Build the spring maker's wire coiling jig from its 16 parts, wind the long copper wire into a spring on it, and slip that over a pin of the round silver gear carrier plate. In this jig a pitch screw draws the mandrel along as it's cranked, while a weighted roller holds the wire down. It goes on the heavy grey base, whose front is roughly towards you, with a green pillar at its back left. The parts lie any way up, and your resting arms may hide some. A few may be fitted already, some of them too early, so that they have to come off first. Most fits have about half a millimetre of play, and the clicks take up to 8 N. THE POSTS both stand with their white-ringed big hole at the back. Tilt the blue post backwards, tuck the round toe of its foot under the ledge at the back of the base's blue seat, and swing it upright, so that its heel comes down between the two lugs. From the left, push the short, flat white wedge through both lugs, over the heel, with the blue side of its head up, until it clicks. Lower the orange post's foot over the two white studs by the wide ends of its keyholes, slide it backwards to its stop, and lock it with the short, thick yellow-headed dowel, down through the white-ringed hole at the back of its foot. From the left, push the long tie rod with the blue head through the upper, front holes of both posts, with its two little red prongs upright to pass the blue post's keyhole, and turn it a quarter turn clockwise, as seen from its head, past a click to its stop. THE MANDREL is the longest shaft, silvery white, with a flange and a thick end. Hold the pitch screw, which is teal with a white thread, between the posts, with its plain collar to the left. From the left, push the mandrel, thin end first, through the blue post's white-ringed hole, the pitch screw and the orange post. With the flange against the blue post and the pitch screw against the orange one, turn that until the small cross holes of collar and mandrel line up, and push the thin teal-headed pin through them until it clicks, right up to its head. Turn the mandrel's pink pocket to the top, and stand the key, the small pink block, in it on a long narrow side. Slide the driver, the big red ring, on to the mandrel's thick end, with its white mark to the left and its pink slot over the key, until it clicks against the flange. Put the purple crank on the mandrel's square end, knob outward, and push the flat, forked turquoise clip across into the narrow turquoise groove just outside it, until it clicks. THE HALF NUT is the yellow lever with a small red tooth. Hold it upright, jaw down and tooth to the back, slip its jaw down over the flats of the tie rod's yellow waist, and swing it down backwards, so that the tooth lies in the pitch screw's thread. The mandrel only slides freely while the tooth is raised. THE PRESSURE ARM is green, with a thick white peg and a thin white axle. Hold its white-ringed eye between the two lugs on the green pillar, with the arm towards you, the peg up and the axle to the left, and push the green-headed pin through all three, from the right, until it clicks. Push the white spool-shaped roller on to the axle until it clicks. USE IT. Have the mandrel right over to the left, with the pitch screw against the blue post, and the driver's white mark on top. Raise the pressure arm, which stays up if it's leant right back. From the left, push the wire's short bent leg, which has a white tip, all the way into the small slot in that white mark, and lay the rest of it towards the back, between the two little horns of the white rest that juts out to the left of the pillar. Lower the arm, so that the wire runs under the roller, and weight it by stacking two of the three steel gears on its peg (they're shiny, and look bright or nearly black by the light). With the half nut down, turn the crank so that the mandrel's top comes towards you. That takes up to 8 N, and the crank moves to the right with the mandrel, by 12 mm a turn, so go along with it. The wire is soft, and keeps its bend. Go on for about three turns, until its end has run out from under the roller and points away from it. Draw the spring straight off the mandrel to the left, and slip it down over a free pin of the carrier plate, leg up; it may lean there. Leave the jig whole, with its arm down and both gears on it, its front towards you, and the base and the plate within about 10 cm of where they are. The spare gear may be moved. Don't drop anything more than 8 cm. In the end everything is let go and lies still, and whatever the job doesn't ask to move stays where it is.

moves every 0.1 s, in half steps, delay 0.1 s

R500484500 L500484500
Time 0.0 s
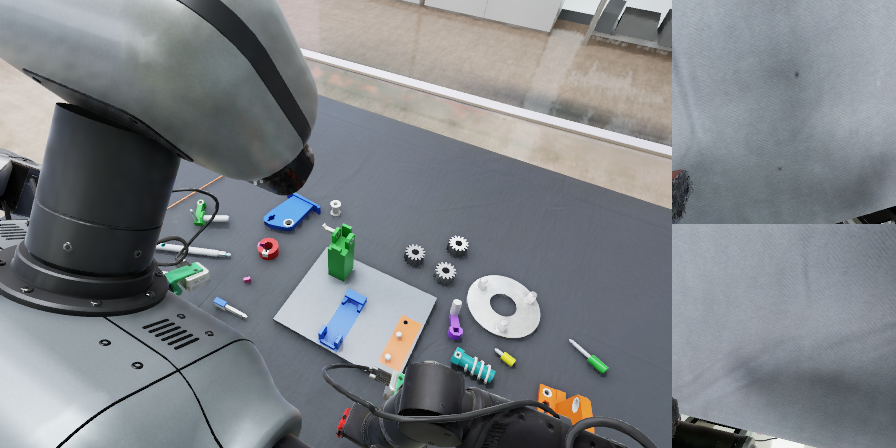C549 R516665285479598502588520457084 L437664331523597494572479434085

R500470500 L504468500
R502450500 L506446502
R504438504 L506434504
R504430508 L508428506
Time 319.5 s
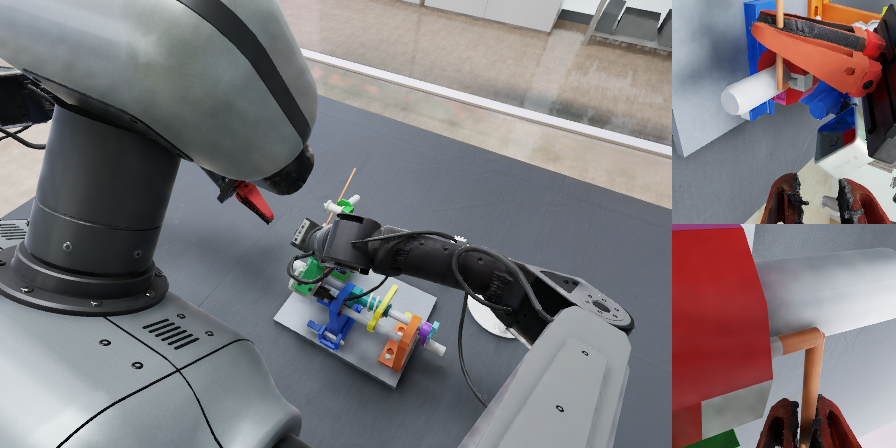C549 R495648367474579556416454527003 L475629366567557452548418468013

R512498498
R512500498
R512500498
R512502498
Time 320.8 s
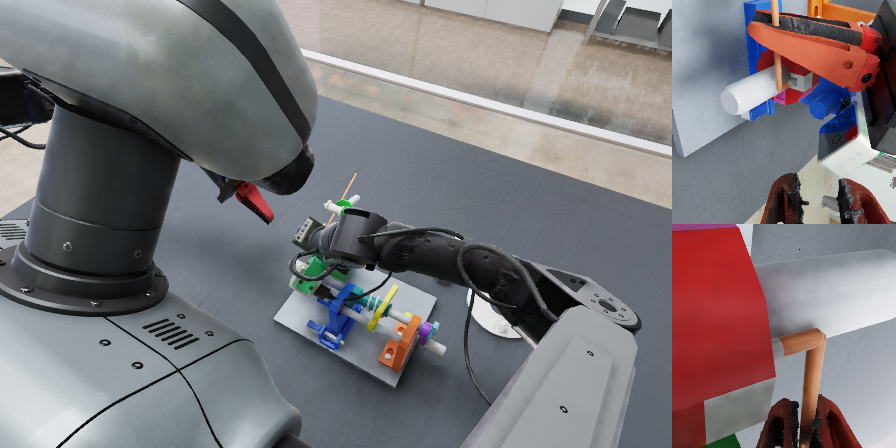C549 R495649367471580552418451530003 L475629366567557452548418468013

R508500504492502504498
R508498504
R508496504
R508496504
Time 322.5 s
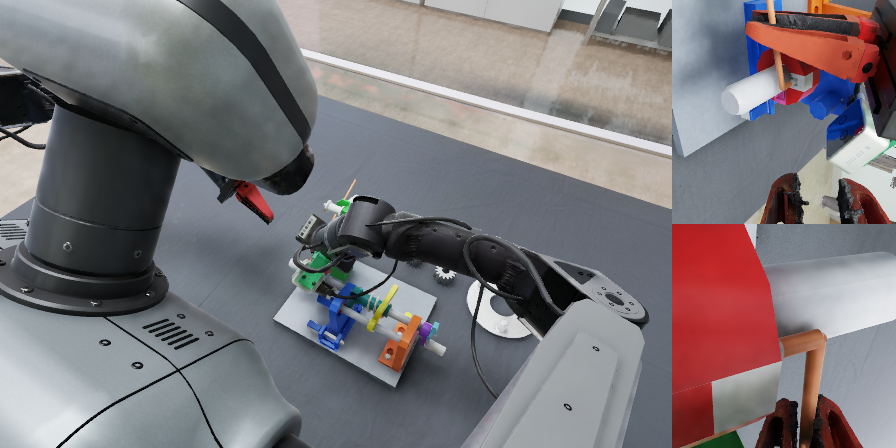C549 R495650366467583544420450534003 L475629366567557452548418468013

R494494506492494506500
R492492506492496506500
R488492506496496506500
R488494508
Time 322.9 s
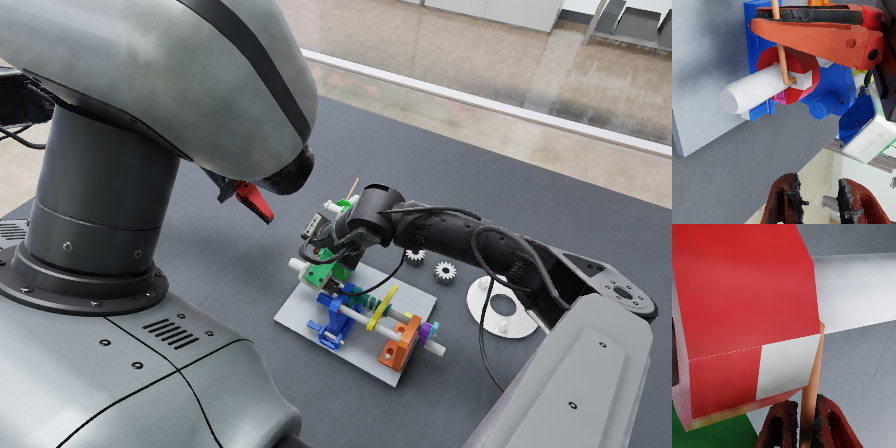C549 R497650366463586536420451534003 L475629366567557452548418468013

R486494506
R486494506
R486494506
R486494506
R486494506
R488494504
R490494504
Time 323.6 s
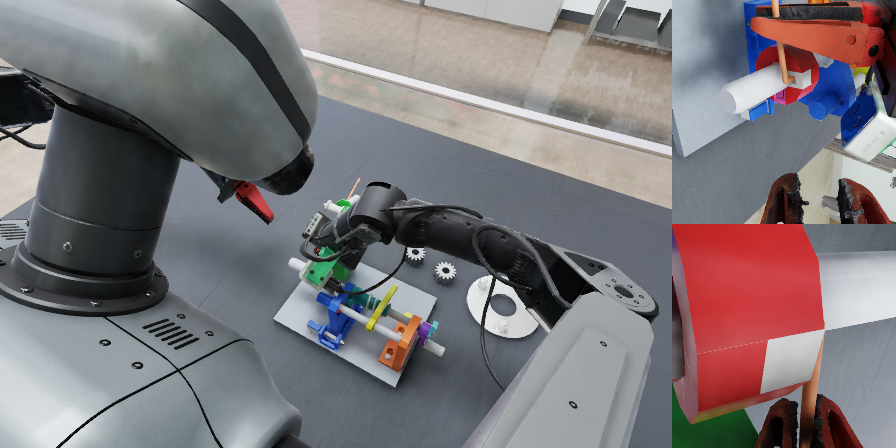C549 R497650366463586536420451534003 L475629366567557452548418468013

R492496502
R494496502
R496496500
hold
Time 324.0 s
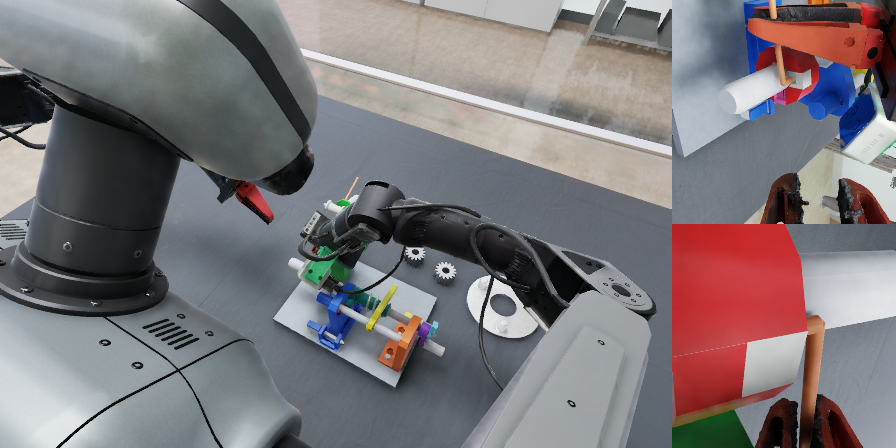C549 R496650367462585536420450534003 L475629366567557452548418468013

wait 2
R508498494502500496505
R516498488504498494500
R520500488
R522502489
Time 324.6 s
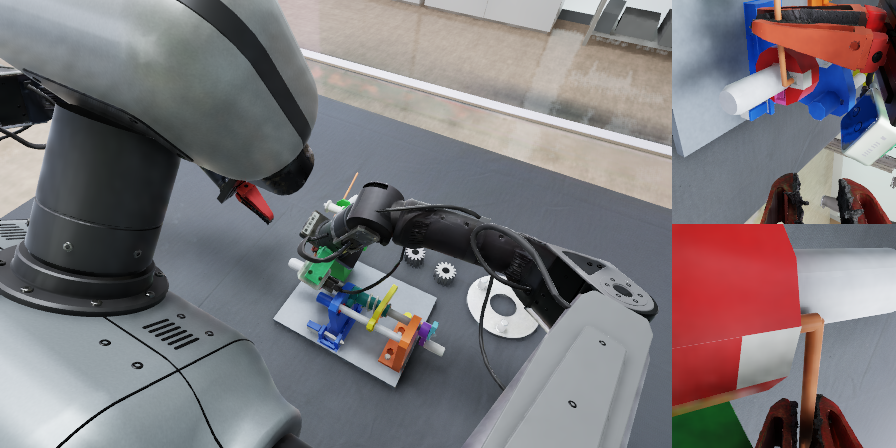C549 R496649366463585538419451532003 L475629366567557452548418468013

R516504492
R510504494
R508504496
R508504496
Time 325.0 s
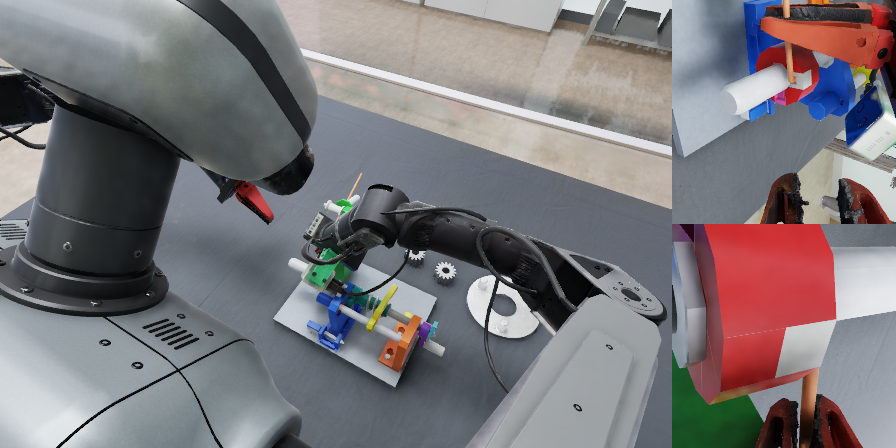C549 R498649366463585538419451532003 L475629366567557452548418468013

R508502496
R508502496
R506502496
R506502498
R504502498
R504502498
R504502498
R504502500
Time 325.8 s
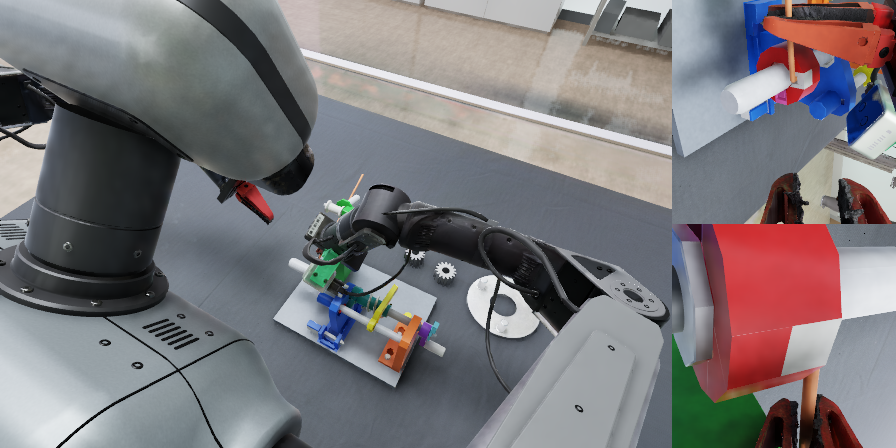C549 R498649365463585538419451532003 L475629366567557452548418468013

hold
hold
R502500500500500500514 L516498512498498500517
R502500500500500498507 L529498527496494498517
L553496553490486498510
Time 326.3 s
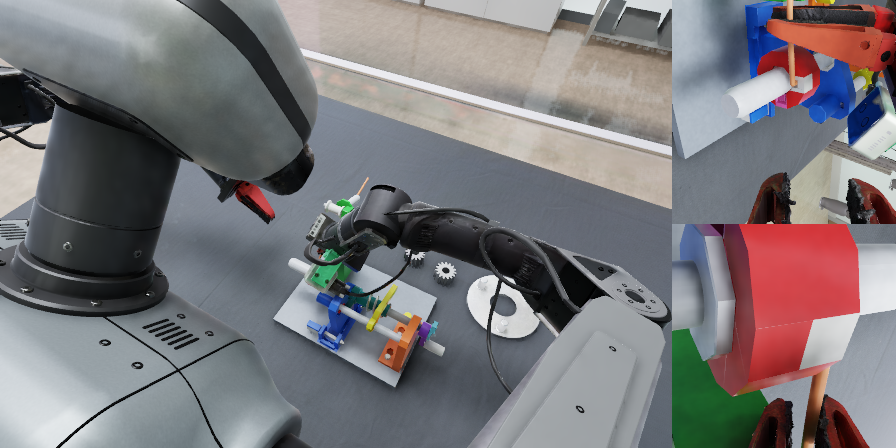C549 R499649365464586538419452532009 L476629368567557453549418470023

R492498502 L568496568484480498500
R498484494 L580500578478472497500
R504470488500500502500 L586502580472466497500
R510458486504498502500 L581508560474468497500
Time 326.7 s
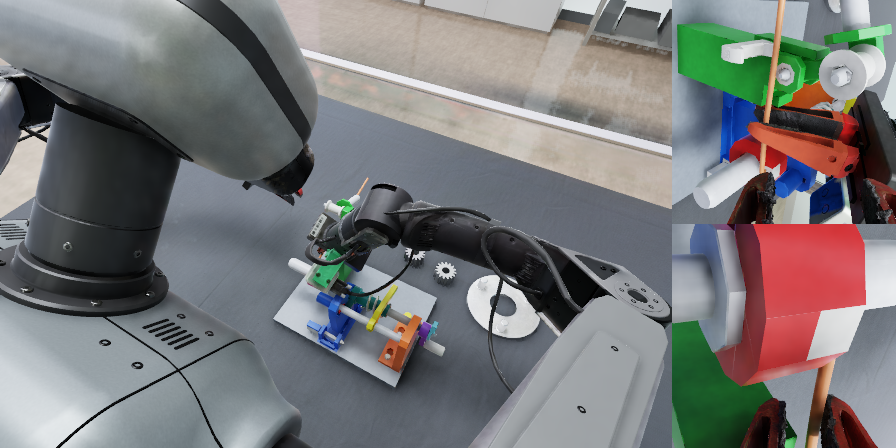C549 R499648364464586537418452532011 L488629382575550458551415489029

R516456488510496502500 L573514536480474498500
R514454492526486501500 L554518507488486498500
R510454498542476499500 L540518497494494498500
R514452498556470497500 L520512494
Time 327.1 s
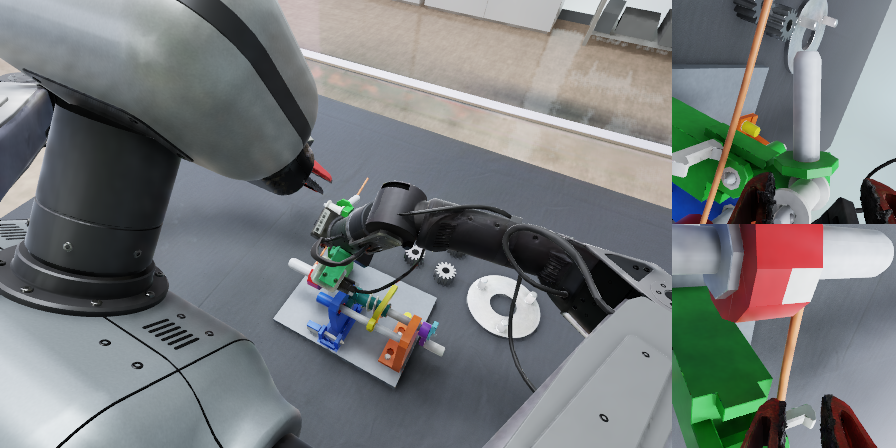C549 R501639363461581545416449519011 L500631389582545465550413507029

R516448494564468496500 L510506498
R520456490566468492500
R520464490566470488500
R524474495565472480500
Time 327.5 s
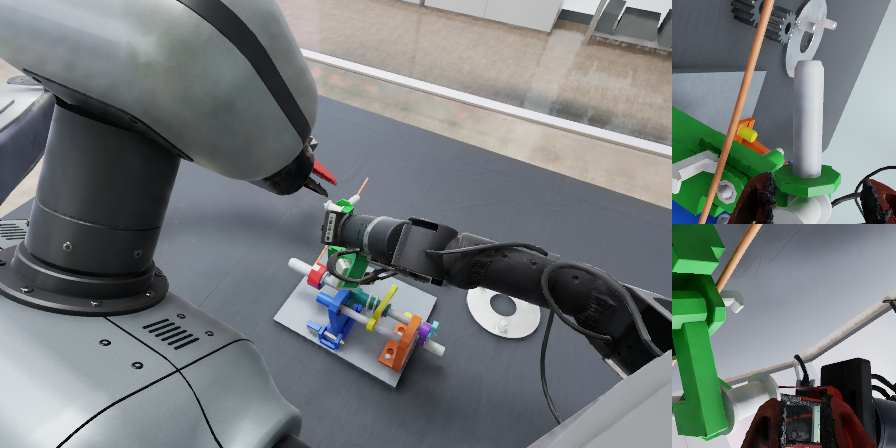C549 R503627364452556567414457474011 L501632389583544465550413508029

R524482497565474476500
R522486497563476472500
R518492494561478467500
R518496498559478461500
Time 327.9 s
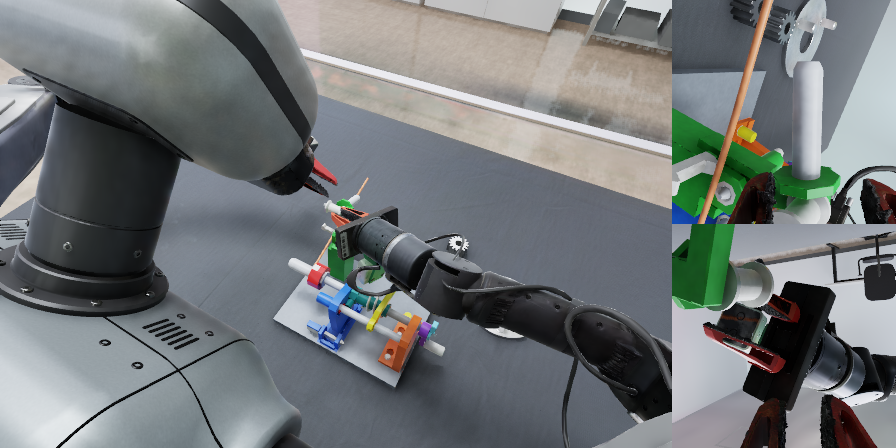C549 R505620364446533577417489446011 L502632389583544465550413508029

R516498498557478457500
R516500500555478455500
R516502500555478453500
R516504504553480449500
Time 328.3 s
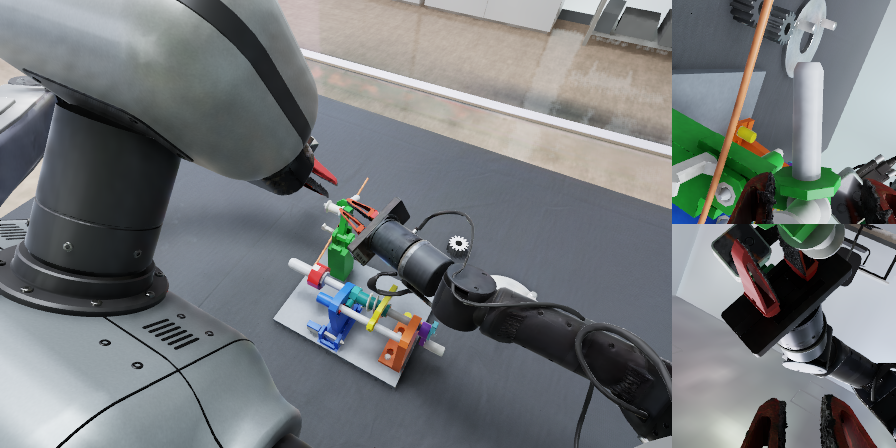C549 R508617365440515578434546440011 L502632389583544465549413508029

R516504504553480447500
R514502504551478447500
R514504504549478443500
R512502506549478443500
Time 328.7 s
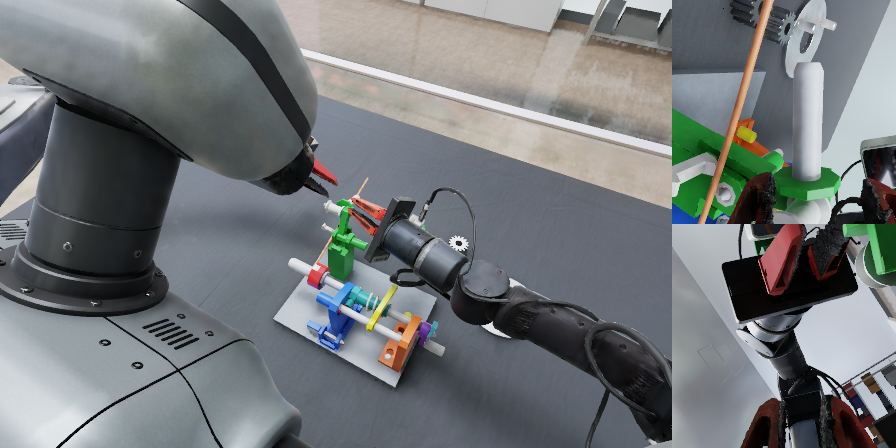C549 R511618365433510574462581455011 L502632389583544465549413508029

R510502506547476445500
R510506506547474441500
R510506506546474439500
R508508508546474439500
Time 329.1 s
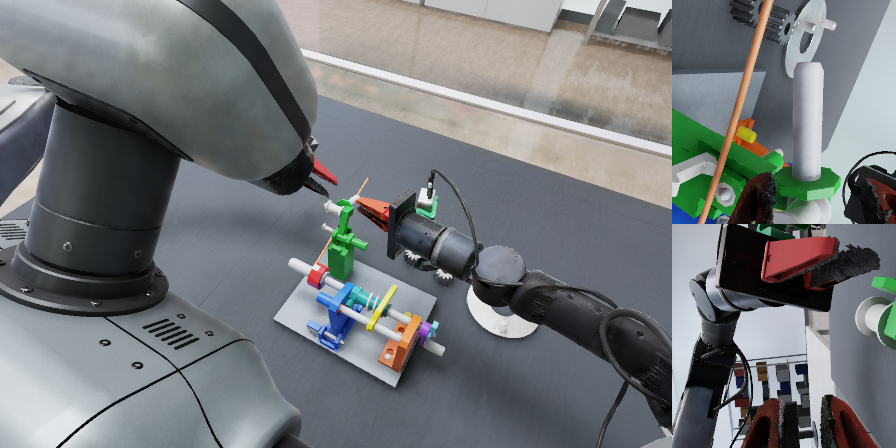C549 R514619366427514567506599486011 L502632389583544465549413508029

R508508508546472439500
R508510508542470439500
R510510508542470439500
R510512510542468437500
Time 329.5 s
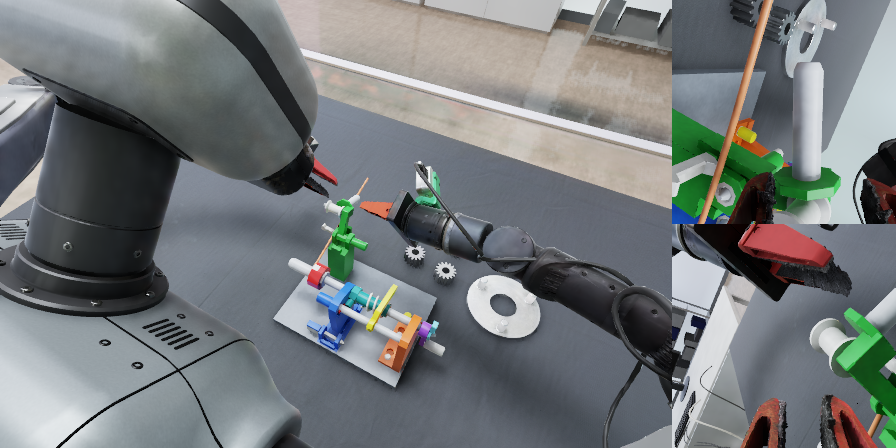C549 R517622367424527559547586520011 L502632389583544465549413508029

R510516508540468437500
R510516508535468441500
R510518508531468443500
R510516508525472453500
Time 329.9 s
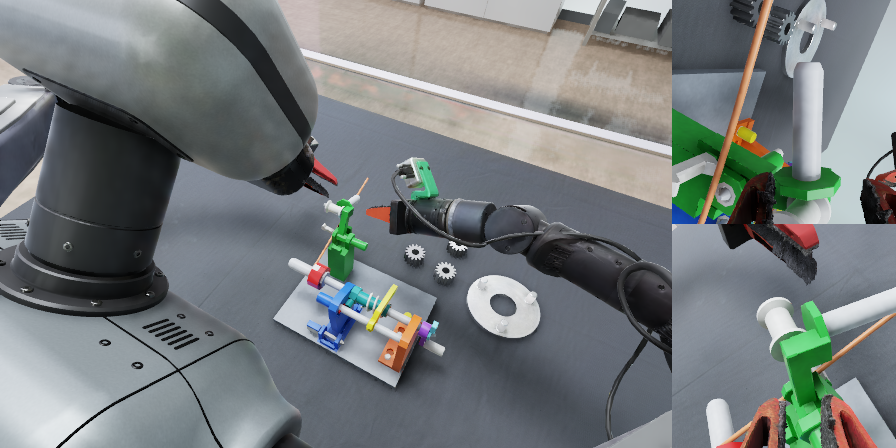C549 R520626368429546553570544556011 L502632389583544465549413508029

R506512508521478461500
R500510504515484474500
R494506498508486482500
R492504498502492492500
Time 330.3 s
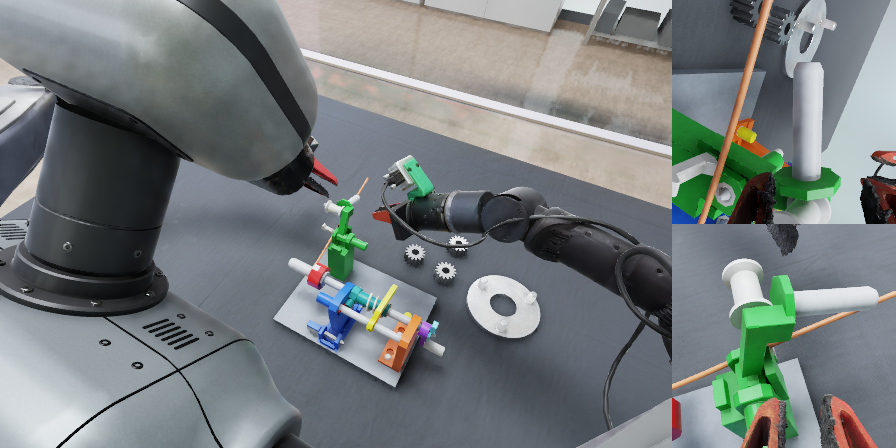C549 R523629369435556551570518569011 L502632389583544465549413508029

R492502500
R494502500
R494502498
R494502498
